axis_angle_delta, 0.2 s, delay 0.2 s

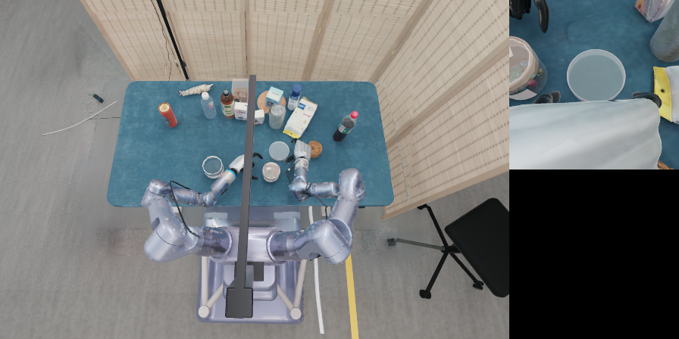R 449 -168 45, 22 63 -74, 95 -32 1, 96, tips -15 75 134, -22 158 138, -27 79 86, -39 82 70, -56 79 65. L 356 -21 52, -18 -91 -38, 98 -19 0, 95, tips 14 76 133, 26 158 138, 30 80 88, 41 82 68, 57 79 64. Camera -34 -14 1213, 31 1 -95, 4 -100 0

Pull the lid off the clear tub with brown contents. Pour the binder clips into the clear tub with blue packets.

right position: -1.1 0.7 2.7; rotation: -0.57 0.56 0.61 0.9; gripper: 10.1; thumb: 0.0 0.0 0.0; index: 0.0 -0.1 0.0
left rotation: 0.46 -0.15 -0.87 0.1; gripper: 10.0; thumb: 0.0 0.1 0.0
